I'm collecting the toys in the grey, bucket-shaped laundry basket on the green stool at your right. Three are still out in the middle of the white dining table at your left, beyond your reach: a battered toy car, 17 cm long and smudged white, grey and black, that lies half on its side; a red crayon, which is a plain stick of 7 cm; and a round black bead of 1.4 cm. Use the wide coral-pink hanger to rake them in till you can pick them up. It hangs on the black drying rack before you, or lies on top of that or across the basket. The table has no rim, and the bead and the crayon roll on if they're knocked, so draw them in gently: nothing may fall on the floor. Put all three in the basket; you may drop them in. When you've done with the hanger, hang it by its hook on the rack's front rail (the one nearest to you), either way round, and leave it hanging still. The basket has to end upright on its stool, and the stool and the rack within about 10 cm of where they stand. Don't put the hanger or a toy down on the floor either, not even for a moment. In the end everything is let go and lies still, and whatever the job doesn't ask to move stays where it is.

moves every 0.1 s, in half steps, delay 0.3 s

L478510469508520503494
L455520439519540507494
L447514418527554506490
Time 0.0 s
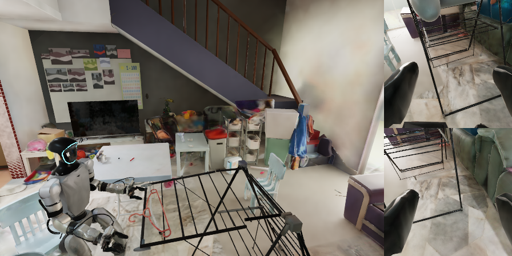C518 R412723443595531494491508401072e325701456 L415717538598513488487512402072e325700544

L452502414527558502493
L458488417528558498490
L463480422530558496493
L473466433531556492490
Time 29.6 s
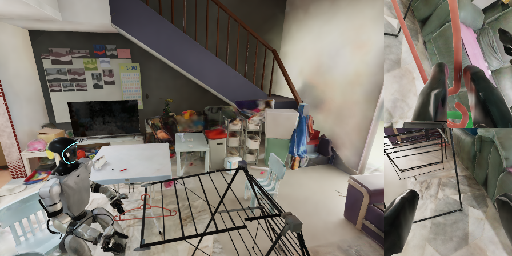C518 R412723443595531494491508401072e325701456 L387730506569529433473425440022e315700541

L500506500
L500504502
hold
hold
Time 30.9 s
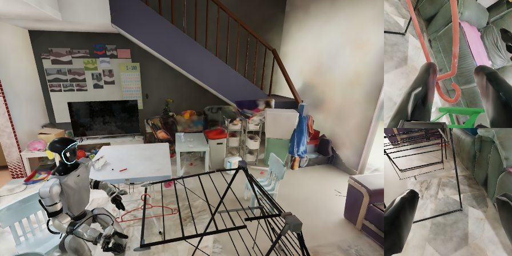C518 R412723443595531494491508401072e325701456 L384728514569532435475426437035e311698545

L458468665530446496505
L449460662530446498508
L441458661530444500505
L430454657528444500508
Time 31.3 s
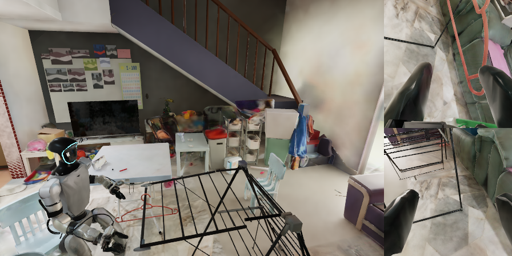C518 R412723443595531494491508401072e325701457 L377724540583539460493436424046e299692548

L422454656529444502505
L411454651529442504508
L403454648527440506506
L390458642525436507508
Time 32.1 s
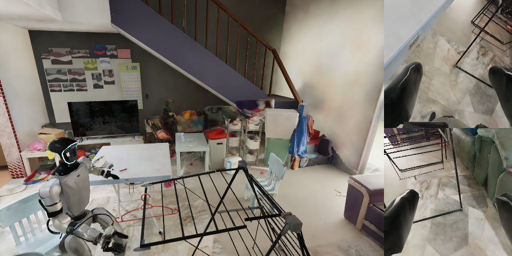C518 R412723443595531494491508401072e325701457 L351713588583547531551461423065e284680542

L339482611512428511500
L330484598512426511500
L323482591511424509500
L317480577511422507500
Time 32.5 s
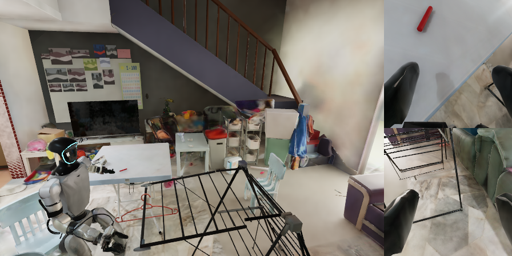C518 R412723443595531494491508401072e325701457 L330712607562548562578469446071e283679540

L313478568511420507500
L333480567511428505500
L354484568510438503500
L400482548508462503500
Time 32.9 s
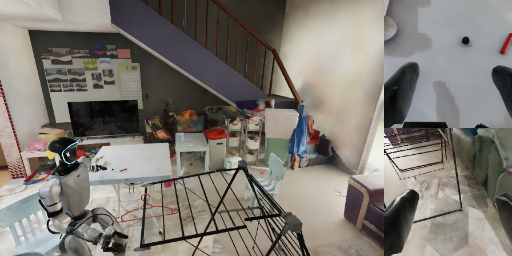C518 R412723443595531494491508401072e325701457 L303714621528549583595473484071e284679541

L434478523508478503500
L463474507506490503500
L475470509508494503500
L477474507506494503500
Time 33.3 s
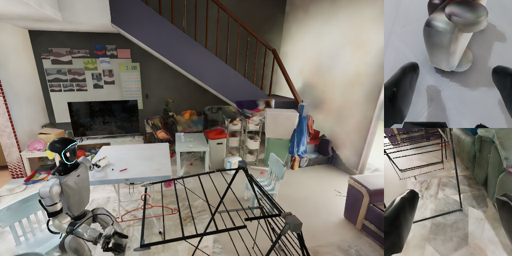C518 R412723443595531494491508401072e325701457 L285716629503548588596474511071e286681546

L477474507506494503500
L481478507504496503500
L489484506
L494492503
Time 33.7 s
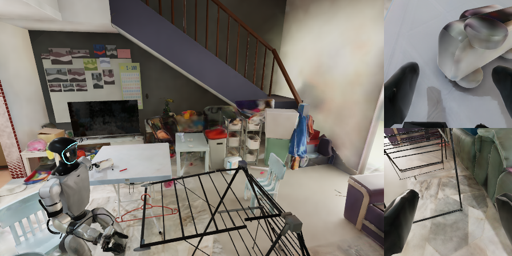C518 R412723443595531494491508401072e325701457 L283715630501547588596474513071e286680546

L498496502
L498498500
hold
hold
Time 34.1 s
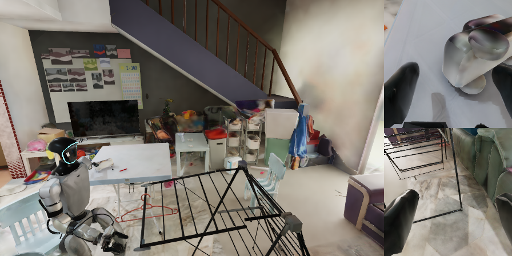C518 R412723443595531494491508401072e325701457 L282713630499545589596475514071e285680546

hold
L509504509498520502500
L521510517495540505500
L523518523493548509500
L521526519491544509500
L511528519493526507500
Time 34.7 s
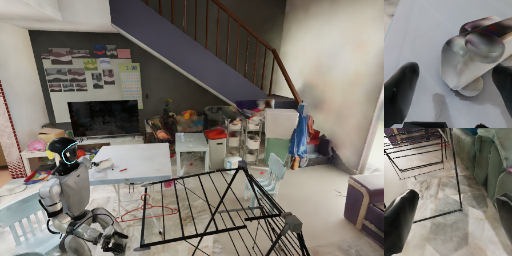C518 R412723443595531494491508401072e325701457 L283712632505545589597475507071e285679548

L507528521495512505500
L507530523
L505528525
L509520509498502502500
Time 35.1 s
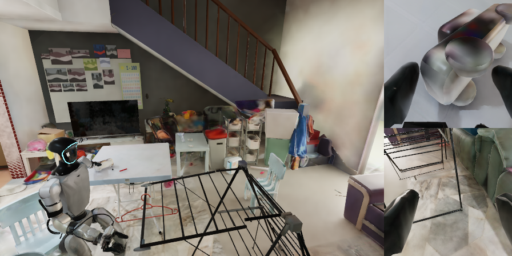C518 R412723443595531494491508401072e325701457 L286713636522547585597478487071e287675556

L513514490500504500500
L523512475502508498492
L535504477505512495492
L537502477507512495489
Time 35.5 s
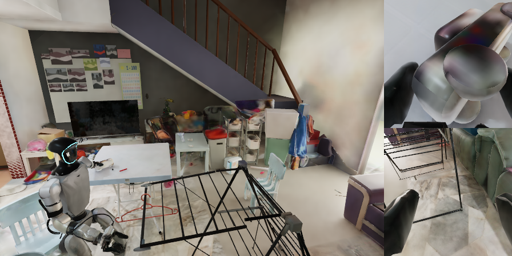C518 R412723443595531494491508401072e325701457 L288716640523547585596478486071e292676563

L538500481511512492493
L540498482511512492490
L542500482513514492493
L535502487507512495460
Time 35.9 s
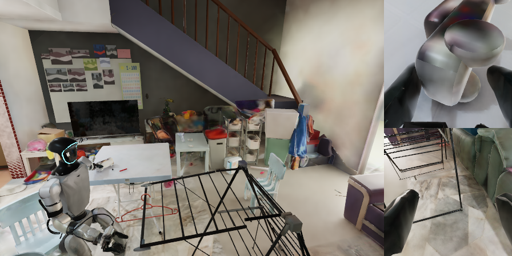C518 R412723443595531494491508401072e325701457 L291717636528544585595476482061e290678557

L522504495504506497460
L514504498500504500462
L510504499500504500463
L510504499500504500463
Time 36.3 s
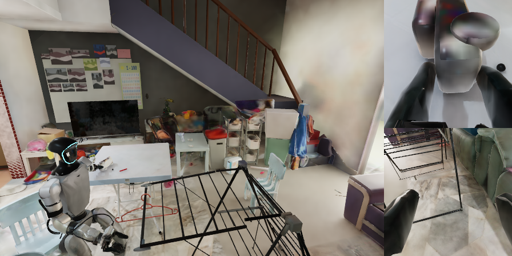C518 R412723443595531494491508401072e325701457 L296717633534537587593474475038e289681553

L510504499
L508504499
L508504499
L506504499
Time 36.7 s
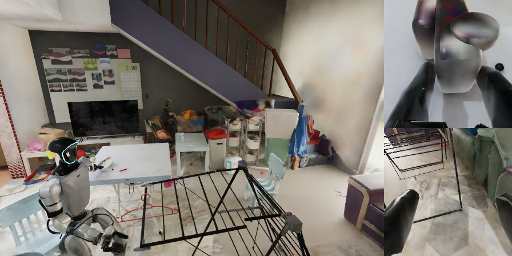C518 R412723443595531494491508401072e325701457 L296717633535537586593474474038e289681553

L502504500
hold
hold
L498502498
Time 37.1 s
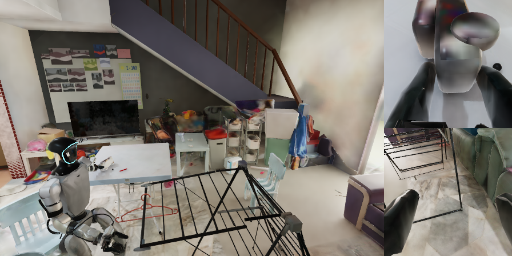C518 R412723443595531494491508401072e325701457 L297717633536536586593474473038e289681553

hold
hold
hold
hold
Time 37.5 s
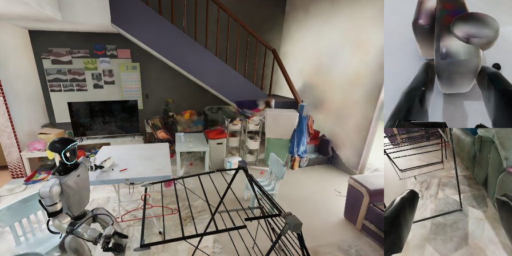C518 R412723443595531494491508401072e325701457 L298717633536536586592474472038e289681553

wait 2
L498502498500498500514
L498502498500498500510
L498502500500500500509
L504494503
L503494504
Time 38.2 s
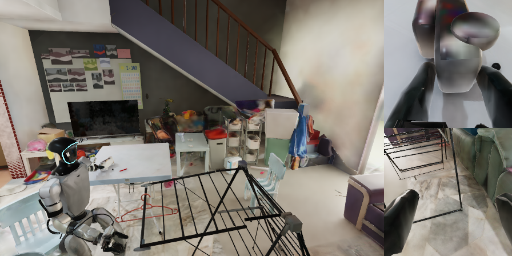C518 R412723443595531494491508401072e325701457 L297717633535537586593474473043e289681553

L503494504
L506498515500496500500
L508500529498492500500
L505500524498492500460
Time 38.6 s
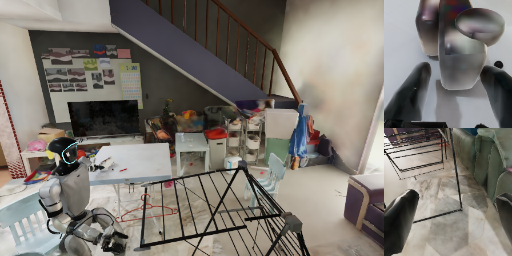C518 R412723443595531494491508401072e325701457 L297717633535537586593474473047e289681553

L495502511498494500460
L494502501498496500462
L494502501498498500462
L496502499498498500462
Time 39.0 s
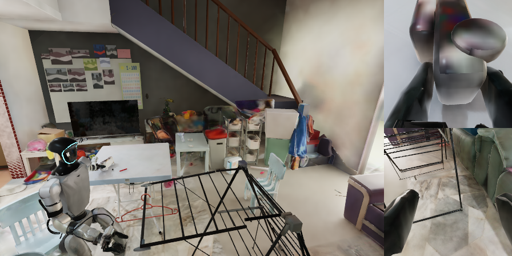C518 R412723443595531494491508401072e325701457 L299717637534537587593474475039e291681556

hold
L498502498
L496502499
L496502499
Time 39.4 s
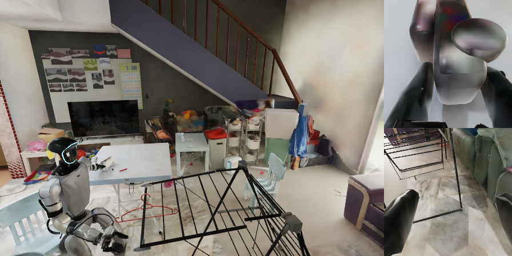C518 R412723443595531494491508401072e325701457 L299717637533537587593474476039e291681556

L496502499
hold
hold
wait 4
L496466486
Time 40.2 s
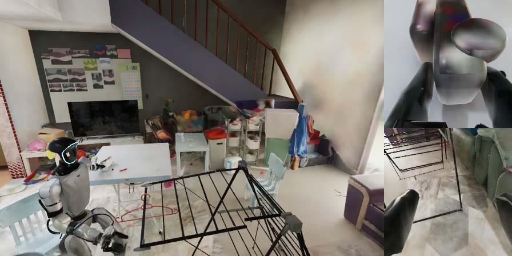C518 R412723443595531494491508401072e325701457 L298717637532537587594474476039e290680555

L493432475
L538410469505516493490
L596400479516534484490
L646414474519550479490
L663426466519556477490
L675434450519562475490
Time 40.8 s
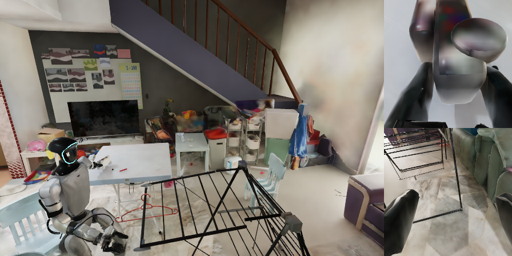C518 R412723443595531494491508401072e325701457 L295712632531542585594475478039e285678550

L675442438517562476490
L673446424515562474490
L668448417515560474490
L663448403513560474490
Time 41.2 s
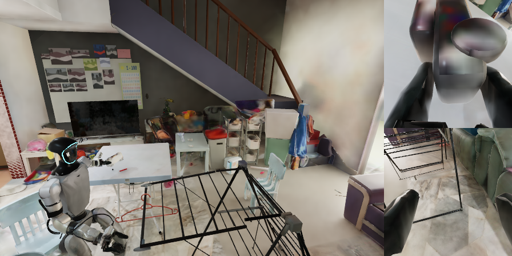C518 R412723443595531494491508401072e325701457 L323700624563529572577467446038e285678548

L655448396513560474490
L646448383513560476490
L641450376513560476490
L631448365511560474490
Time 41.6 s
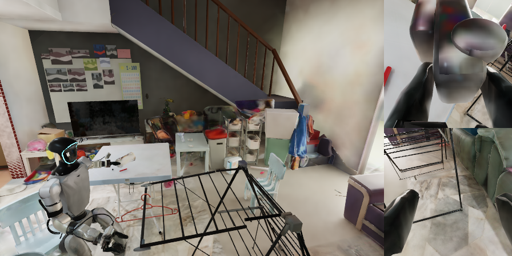C518 R412723443595531494491508401072e325701457 L350694610587516547550461422038e288681550

L624448358511560474490
L611448348509560475490
L602448341509560477490
L589450335507560477490
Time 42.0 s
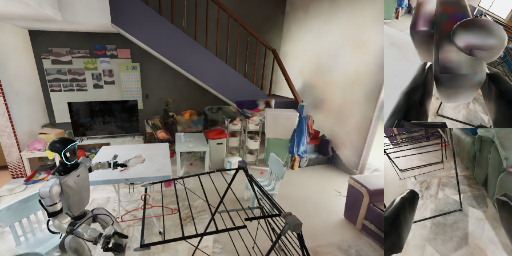C518 R412723443595531494491508401072e325701457 L373688589599504516516460410038e293685553

L580448332507560477490
L565450326505560477490
L555450321507562477490
L540452315507562479490
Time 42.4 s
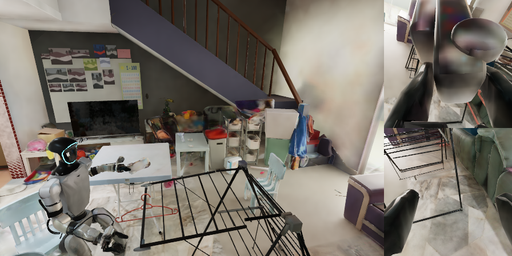C518 R412723443595531494491508401072e325701457 L390682564598493482481463409038e303690557

L529452312507562481490
L515456310508560483490
L503460312508560483490
L489464312510558485490
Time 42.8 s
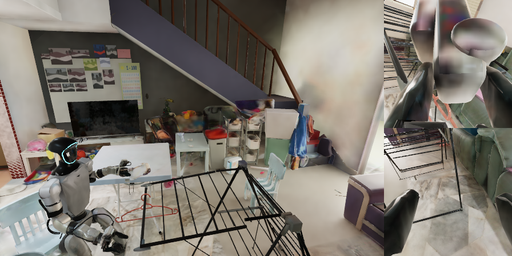C518 R412723443595531494491508401072e325701457 L399676535585485450448468421038e317694558

L481466313510558487490
L465466313510558487490
L455468316512558486490
L439472321514556486490
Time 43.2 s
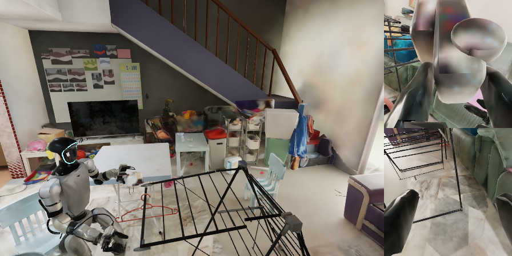C518 R412723443595531494491508401072e325701457 L401671504562483424422476442038e334695554

L430472326516554486490
L417476332516552486490
L409476337516550486490
L396480346518548483490
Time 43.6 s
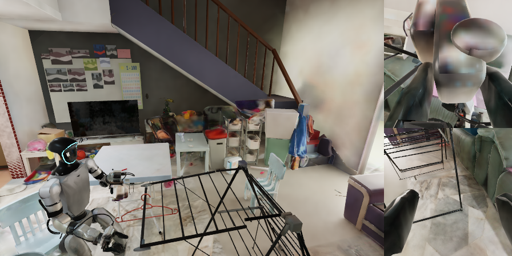C518 R412723443595531494491508401072e325701457 L394668473534488407407483469038e350692543

L387482354518546483490
L375486364520544483490
L369490370518542483490
L359496386518540481490
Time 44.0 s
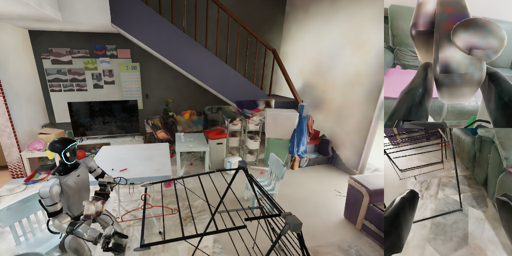C518 R412723443595531494491508401072e325701457 L379666446505497400401488495038e358686527

L355500397518538481490
L345504410518536481490
L342510420516534482490
Re500500500 L397506453508520487490e469458452
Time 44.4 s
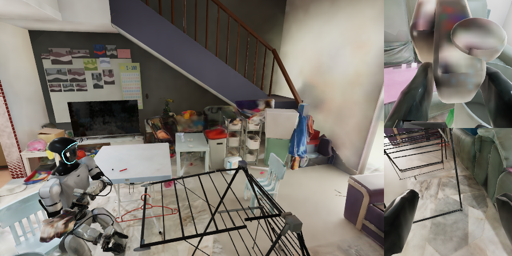C518 R412723443595531494491508401072e325701457 L360667426484509402402491516038e359679511

Re500500500 L455496478501510490490e493470481
L433500479503512492490
L366506464507524489490
L381504472505524491490
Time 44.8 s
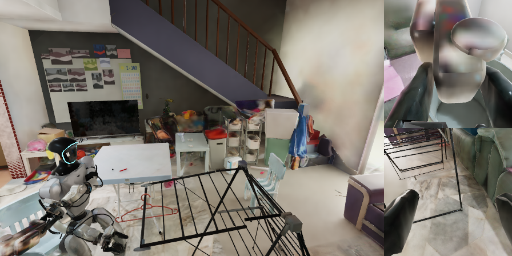C518 R412723443595531494491508401072e325701457 L335671413467523408406495533038e350669497

L450498487499510494490
L501488494494500497490
L494482497491502495490
L490480497491504495490
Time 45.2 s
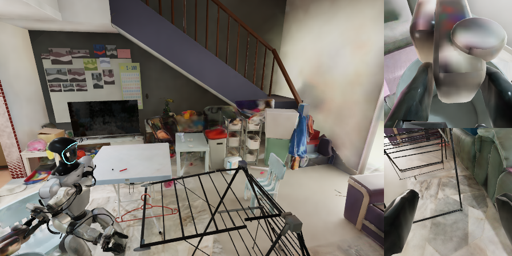C518 R412723443595531494491508401072e325701457 L318673409458530414410496543038e344665492

L488480498493504495490
L490484499493504495490
L492490499
L494494501
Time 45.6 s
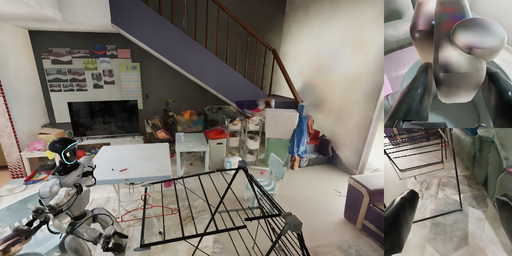C518 R412723443595531494491508401072e325701457 L320673408460529413409496541038e344665492

hold
hold
hold
hold
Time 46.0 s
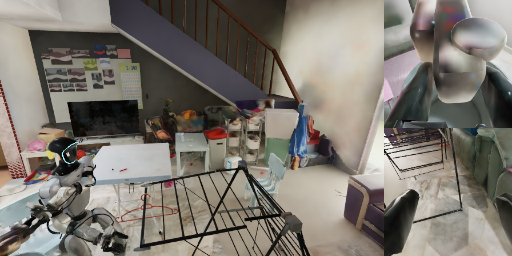C518 R412723443595531494491508401072e325701457 L319671408459527413409498542038e344664492

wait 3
L502500500500500500534
L502500500500500500534
L500502500500500500529
L500502500502500500509
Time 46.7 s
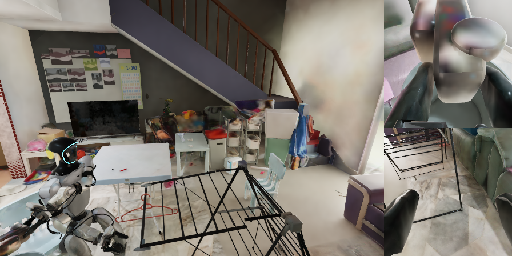C518 R412723443595531494491508401072e325701457 L319672408459528413409499542040e344664492

hold
hold
hold
hold
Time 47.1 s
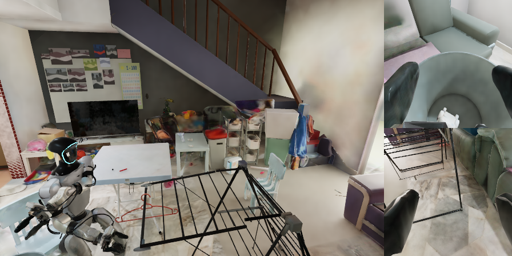C518 R412723443595531494491508401072e325701457 L319671408459527413409499542071e344664492

hold
hold
hold
L557498517501490506500
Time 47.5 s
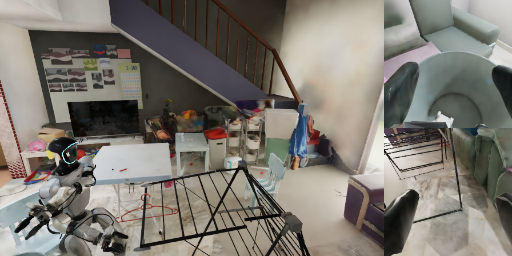C518 R412723443595531494491508401072e325701457 L319672408460528413409499542071e344665492

L611496533502480512500
L644496553500474516495
L632498563500476516495
L623502574498476516494
L620506583498474514500
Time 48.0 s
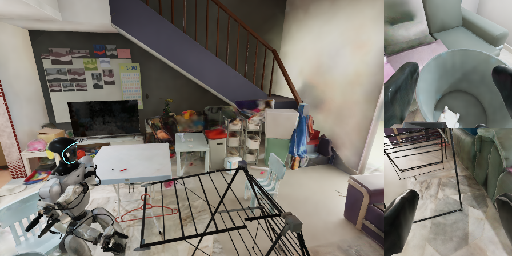C518 R412723443595531494491508401072e325701457 L334672412467527410406494533070e350667496

L616512593498470514495
L606514599496470515500
L597522608496466517495
L592526615496464515500
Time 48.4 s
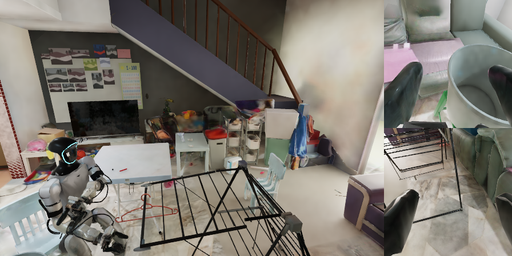C518 R412723443595531494491508401072e325701457 L359675425482526405402485514063e360675510

L581532622496462515495
L575534625496462513500
L564536629498460512495
L556536632500458512500
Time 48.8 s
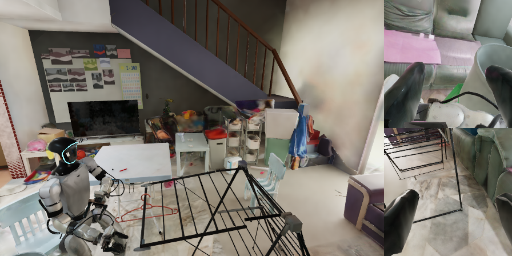C518 R412723443595531494491508401072e325701457 L378682446502525403404474491057e360684526

L547538637500456512495
L541540640502456512500
L534538645503454510495
L528534646503454510500
